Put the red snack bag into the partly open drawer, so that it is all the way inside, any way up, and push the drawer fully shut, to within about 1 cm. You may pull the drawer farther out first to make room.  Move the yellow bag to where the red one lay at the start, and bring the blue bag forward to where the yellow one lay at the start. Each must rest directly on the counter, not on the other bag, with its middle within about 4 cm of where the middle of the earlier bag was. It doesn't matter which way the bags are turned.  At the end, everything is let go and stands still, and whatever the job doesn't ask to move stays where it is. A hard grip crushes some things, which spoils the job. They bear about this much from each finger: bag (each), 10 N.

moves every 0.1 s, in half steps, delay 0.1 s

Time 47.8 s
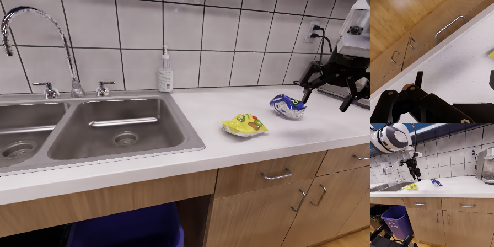C527 R586538361498599514407493537087e607415251

R422520514483524501500
R423518515483522501500
R425518516483522501500
R425516516483522501500
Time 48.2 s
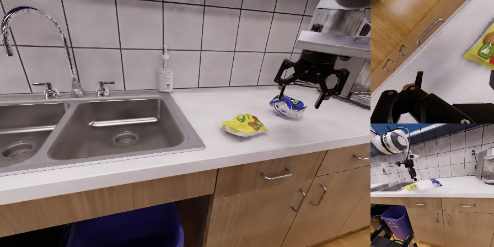C527 R572538365498599511412493547087e607417259

R424516517482524499500
R424516517482524499500
R429518518482522499500
R450518510484516500500
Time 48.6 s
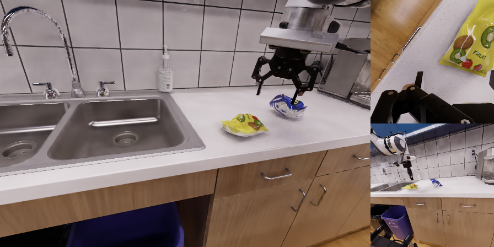C527 R558538370499600508418494557087e607420268

R463518508485514498500
R472518504487512499500
R477516500488510497500
R480514498488510497500
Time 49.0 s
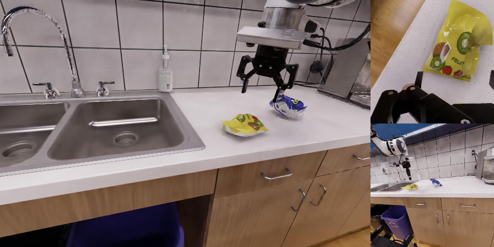C527 R550538373498600506422495562087e605423274

R489514496488508497500
R494514494488506497500
R500514493489506496500
R502514492489506496500
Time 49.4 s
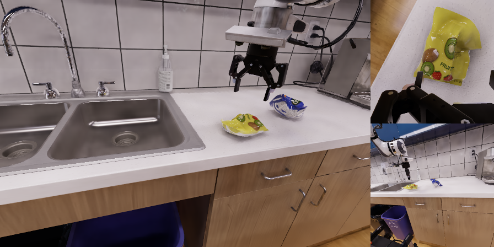C527 R546538374498600505424496565087e604425277

R502514492489504496500
R502514492490504497500
R509514489490504497500
R514514488490502497500
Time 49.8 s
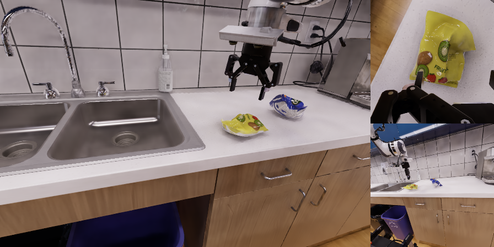C527 R543538375498600504426496567087e604426279

R521514485490500497500
R521514485490500497500
R522514483491500495500
R522512483491500495500
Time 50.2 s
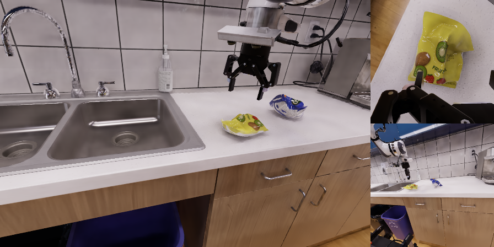C527 R543538375499600503426497567087e604427280

R517510487493500496500
R512506491
R506504494
R502502497
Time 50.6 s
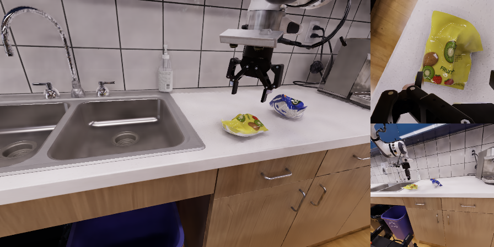C527 R545540374501600500426500568087e604427280

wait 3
R498512496499512502500
R496524495499528502500
R494540494499542502500
R491552495501548503500
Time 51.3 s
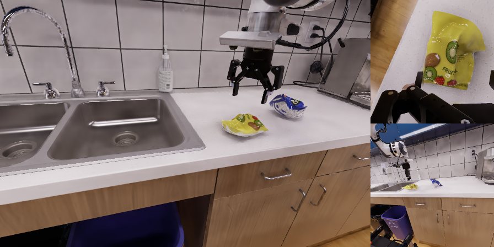C527 R546542373501600499432502574087e603428281

R488566497503540502500
R489570498503530502500
R493566500503520502500
R496546502503514502500
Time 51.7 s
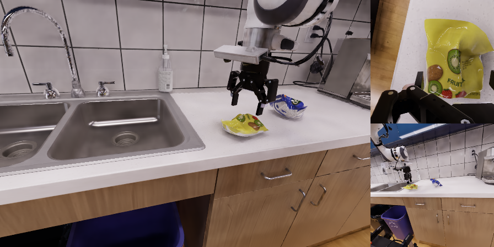C527 R545551372501600498445502583087e602430284

R498538503506510501500
R498530503506506501500
R496528502506506501500
R496526502504504500500
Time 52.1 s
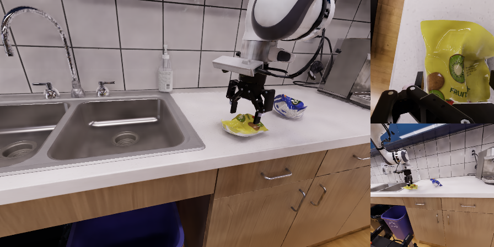C527 R545556373500600498446502584087e601432287

R496524502504504500500
R496524502506504501500
R495524504506506501500
R496522502506506501500
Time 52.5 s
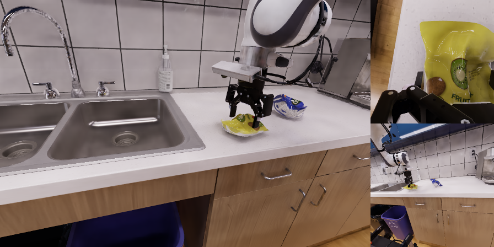C527 R545559373500600498446502584087e601433288

R497516501506504501500
R497510501504504500500
R497506501504504500500
R496502502504504500500
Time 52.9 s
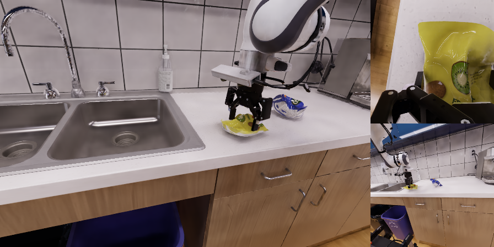C527 R545561372501600498446502584087e601434289

R496502502506504501500
R498502503506504501500
R500502500504504500500
R501502498
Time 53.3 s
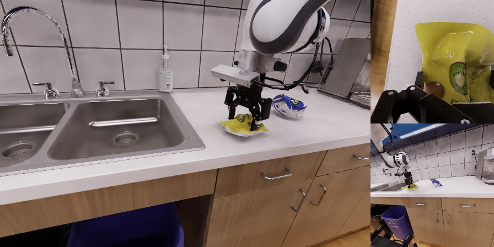C527 R544561373500600499447501585087e601434289

hold
hold
hold
R503496499
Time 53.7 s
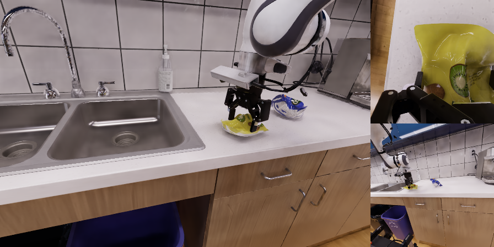C527 R544562373500600500448500585087e601434289

R503496499
R504496498500484500500
R505496499500468500500
R507496497500454500500
R510496495499446502500
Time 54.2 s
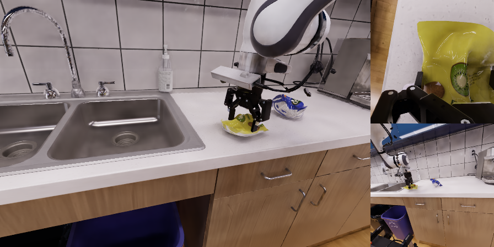C527 R545562373501600500440500580087e601434289

R514496492499444502500
R518496490498442503500
R522496487498442503500
R523496486498442503500
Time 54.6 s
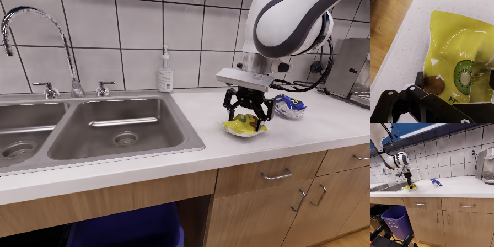C527 R547562373501600501421501561087e602433288

R528496484498440503500
R534494483498440503500
R544494482499440502500
R554494481499442502500
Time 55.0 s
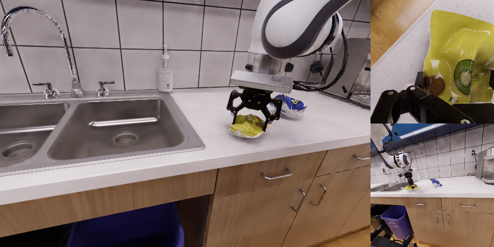C527 R551562371501600500407501537087e605432287

R570494481499442502500
R583494482499440502500
R594494487499444502500
R598492492499448502500
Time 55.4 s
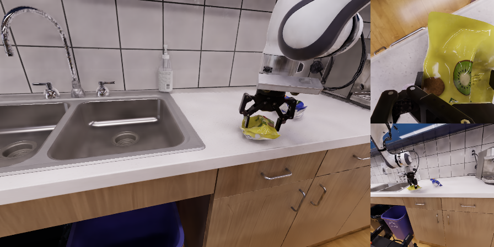C527 R563562370501600500401501511087e610430285

R581492493499456502500
R578492498498460503500
R579492501498462503500
R571492503500468504500
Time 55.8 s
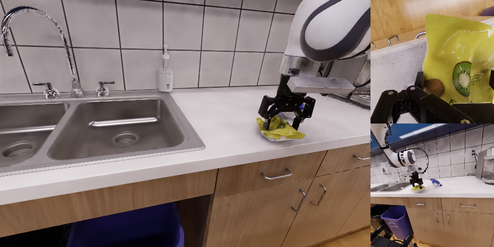C527 R577562370502600500400502492087e615428282

R575492508500472504500
R577492511500472504500
R568492511500476504500
R572492516500478504500
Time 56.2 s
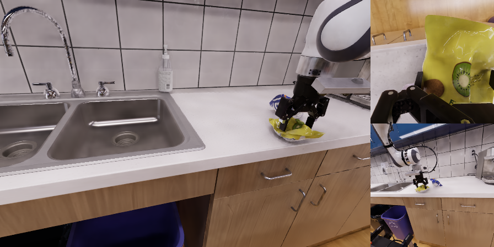C527 R590562372502600500402502480087e619427281

R575494519499480506500
R569494521500484504500
R575494527500486504500
R573492530499488506500
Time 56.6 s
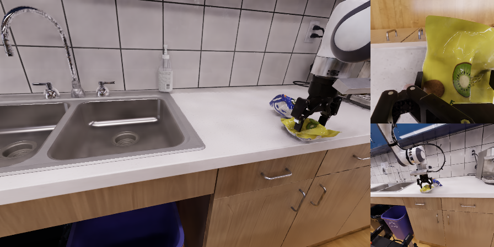C527 R601562374502600500404502474087e622427281

R568492531499490506500
R546494525499492506500
R535498523498494508500
R526500523496496507500
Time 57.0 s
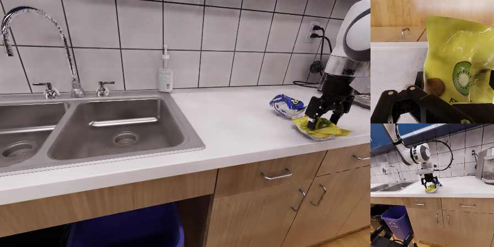C527 R612561376503600501404504471087e625427280

R526500523496496507500
R524502522496496507500
R521504520495496509500
R519504519495496509500
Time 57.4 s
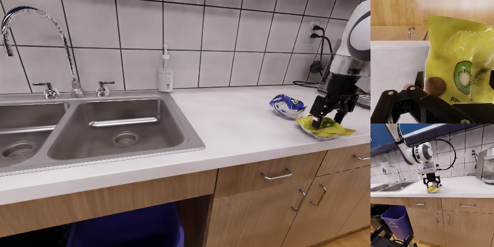C527 R616561378504600502404504471087e626428281

R517504518495496509500
R516504516495496509500
R514504515495496509500
R510502515495496509500
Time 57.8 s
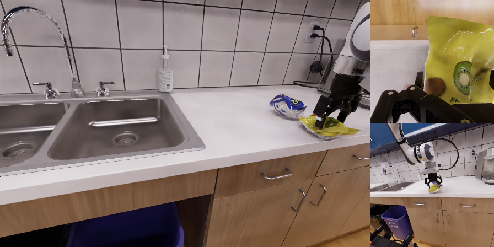C527 R619561379503600502404504471087e627428281

R503502514495496509500
R500502512493496508500
R497502510493496508500
R497502510495496509500
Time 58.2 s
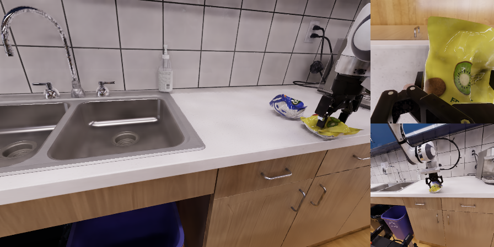C527 R620561379503600501405503470087e627429281

R496502511496498507500
R497502510
R495502504
R495500501
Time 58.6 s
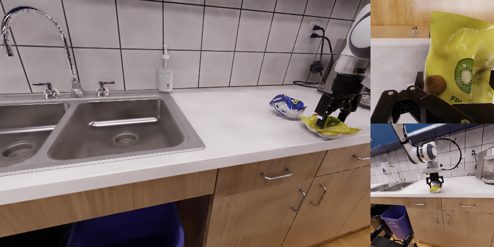C527 R620561381500600500405500470087e628430283

R496500500
hold
hold
hold
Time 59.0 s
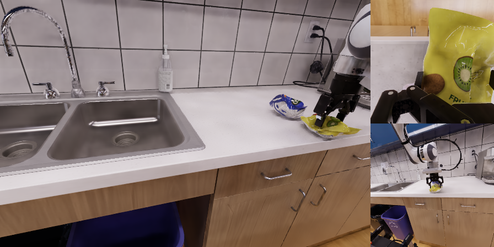C527 R619561381499600499405499469087e628429282

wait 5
R502472497
R502446497
R500406500501498498500
R499374502501494498500
R488372521501480498500
R476384537501468498500
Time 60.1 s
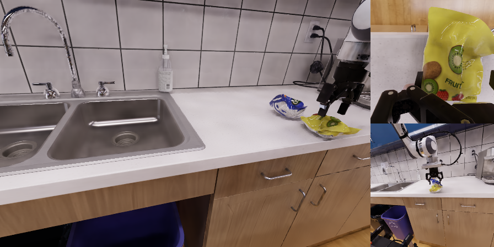C527 R619548382499600499406499467087e626427279

R466418552501458498500
R459446564500454500500
R457472572500452500500
R455486583500450500500
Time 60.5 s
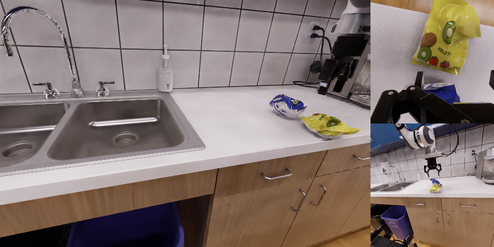C527 R613535389500600500415500448087e624426278

R457498591500450500500
R459504595501450498500
R473508575499464497500
R476508572499466497500
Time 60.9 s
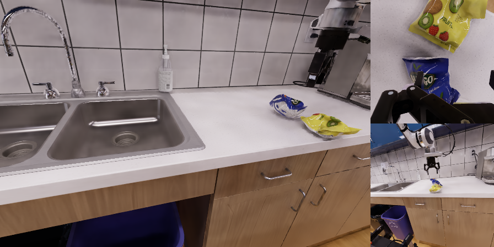C527 R606533399498600500429499429087e625431285

R478506568500468496500
R477504565502468497500
R482506552502478497500
R486506547500480496500
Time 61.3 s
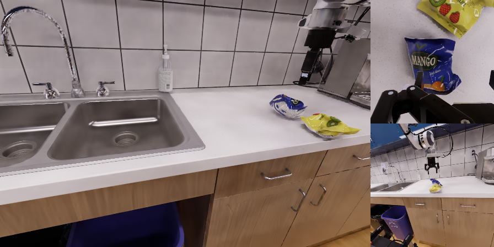C527 R602533405498600499440498420087e625436291

R490506543500482496500
R490506543501482494500
R490506540503484495500
R492508537503484495500
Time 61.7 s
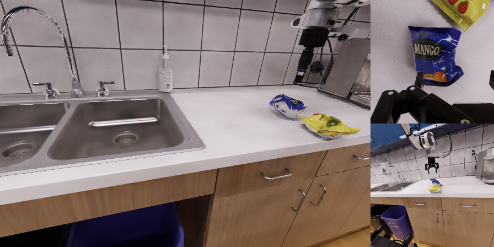C527 R600532409498600499446498416087e624439295

R493508535501486494500
R494508534501486494500
R494508534501488494500
R495508527503490495500
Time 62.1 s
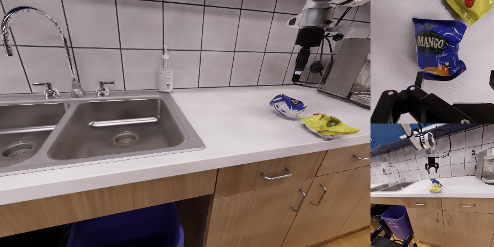C527 R598532412498600499451498413087e624441297

R500508523503494495500
R502508520501496494500
R503508518501496494500
R501508517501496494500
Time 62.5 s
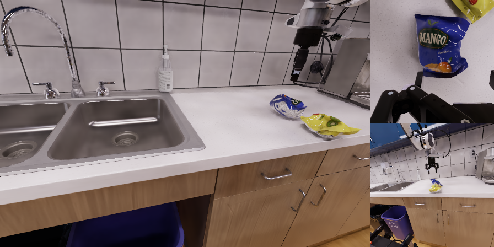C527 R598532413497600499452498412087e624443298

R502510515501496494500
R502510513
R502508508
R504504505
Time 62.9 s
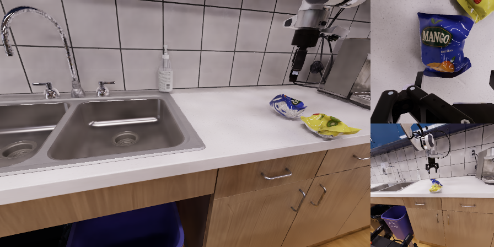C527 R597533414499600499454499411087e623444299

R505500503
R504498500
R503498499
hold
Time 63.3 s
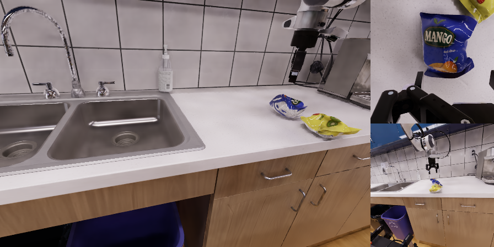C527 R598533415500600499453499412087e623445300

hold
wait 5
R505528491500492500500
R509556485500482500500
R509564485502480501500
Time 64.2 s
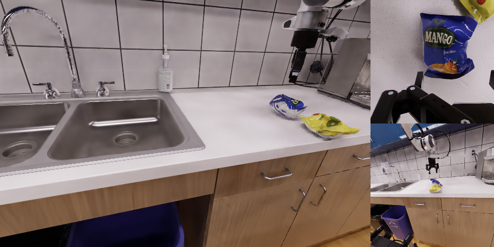C527 R599535414501600498456499410087e623445300

R507576492503486502500
R507578500503492502500
R505558503503496502500
R503556507505496503500
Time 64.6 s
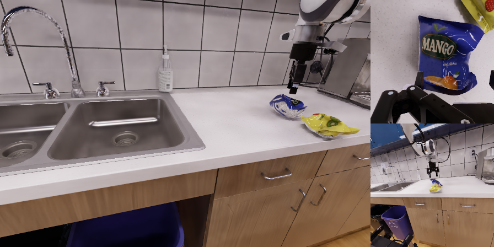C527 R600546412501600497461498408087e624447301

R499552509505498503500
R499552509
R498540508
R498536508
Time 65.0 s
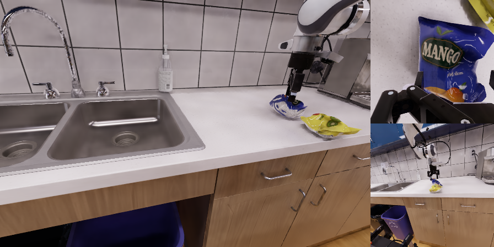C527 R600552413500600498461498408087e624449303

R498532508
R498530508
R495528509
R495528509
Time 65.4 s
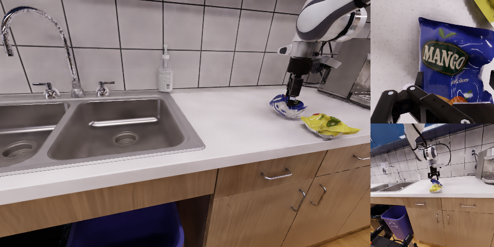C527 R601556413500600498461498408087e625451304

R495528509
R495528509
R496522507
R496518507
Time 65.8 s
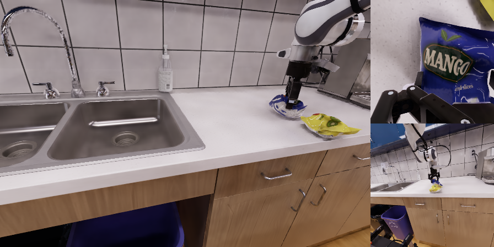C527 R601558413500600498462498408087e625452304

R496512507
R496510507
R496508507
R493508508
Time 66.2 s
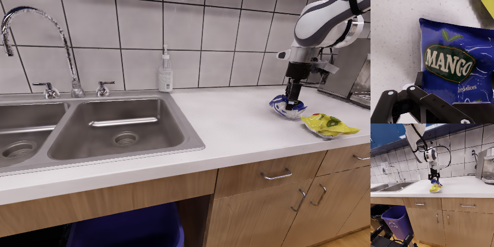C527 R601559414500600498462498408087e625452305

R495508504
R496506502
R498504499
hold
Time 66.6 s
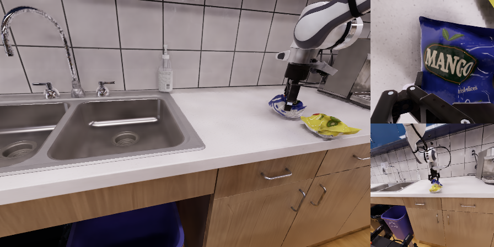C527 R600560414500600500462500407087e625452305

hold
hold
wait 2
R501498498500500500495
R501498498500500500495
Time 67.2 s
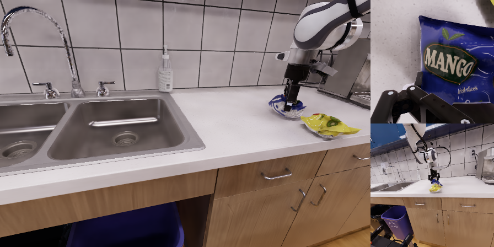C527 R600560414500600500462500407086e625452305

hold
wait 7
R501474498
R499450497
R499452497
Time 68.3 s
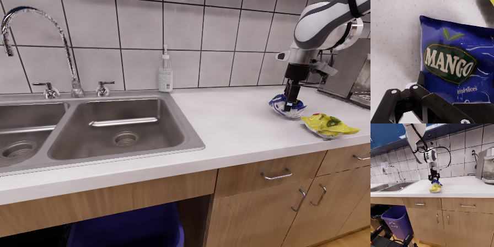C527 R600559415500600501462501407082e625452304

R497462493
R495478490
R493490489
R493494491
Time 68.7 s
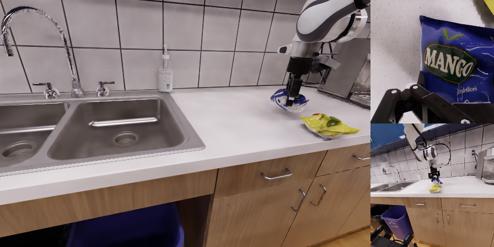C527 R601554415501600501462501407082e625450303

R494496494
R497496498
hold
hold
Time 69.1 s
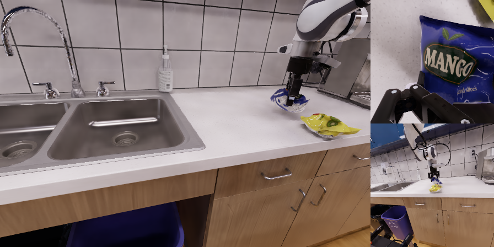C527 R600554414500600500462500408082e625450303

hold
hold
hold
hold
R475500487
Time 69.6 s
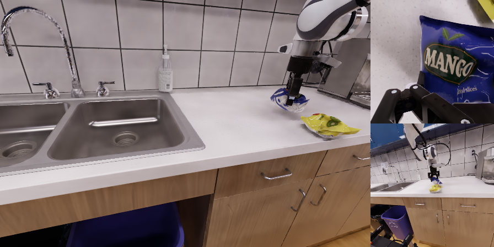C527 R600554414500600500462500408082e625449303

R450500470
R436500459
R425498450
R422498448504504498500
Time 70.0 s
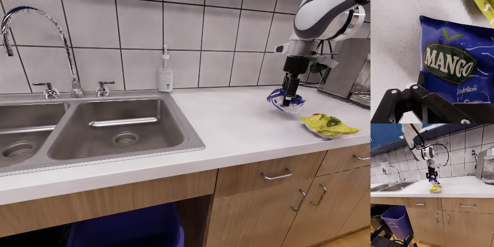C527 R592554409498600498464497407082e623447302

R425498450505506496500
R426498448505506496500
R425498450505506496500
R430498453505506499500
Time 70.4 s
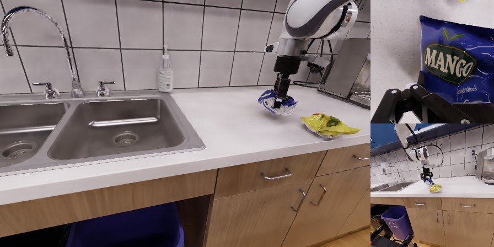C527 R580553401499600497465497406082e619443299

R428498452505506499500
R427498451505506499500
R429498455505506499500
R426498453505506499500
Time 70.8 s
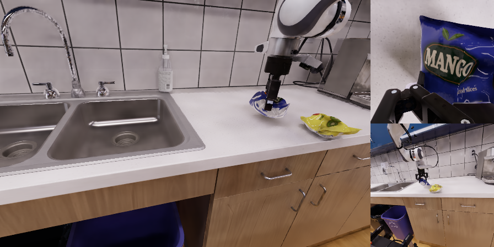C527 R569553394499600497465497406082e616440296

R423498454505508499500
R428498457507508500500
R425496455507506500500
R425496455507506500500
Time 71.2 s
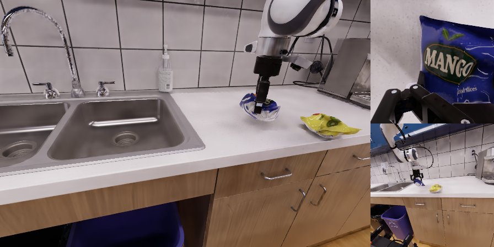C527 R558553386500600497464497407082e611437294

R428496457505506499500
R436502464505506499500
R445508471507506500500
R456512480507506500500
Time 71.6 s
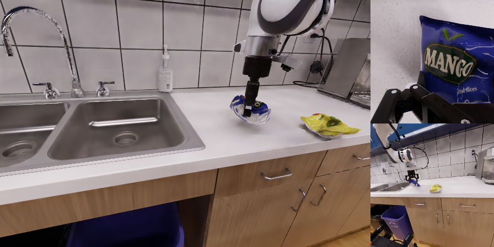C527 R548553379500600497464497407082e608435292

R464514486506506501500
R476510493507506500500
R484512500507506500500
R490516505507506500500
